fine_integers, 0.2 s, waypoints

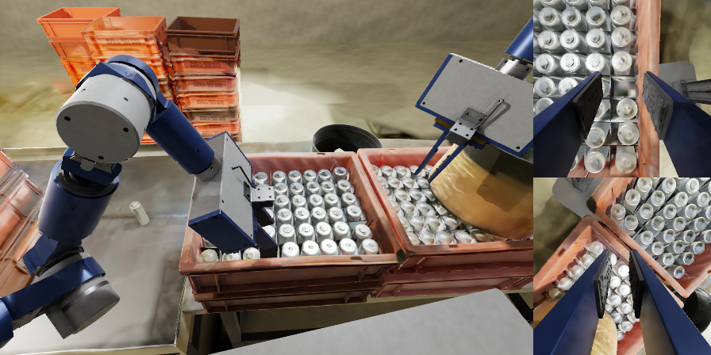R 379 -356 411, -6 27 -96, 82 56 11, 16. L 359 -61 336, -5 -44 -90, -99 13 0, 38. Base. Head -11 46. Camera 118 -11 721, 69 -14 -71, -20 -98 1
37861,-35563,41126,-13617,-26140,-3200,1597,35851,-6096,33572,18249,-20849,4272,3778,0,0,0,-2007,7974

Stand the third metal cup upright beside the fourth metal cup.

37869,-35525,41148,-13769,-26101,-3121,1498,35698,-5824,28529,18292,-20829,4244,3659,0,1,-2,-2004,7925
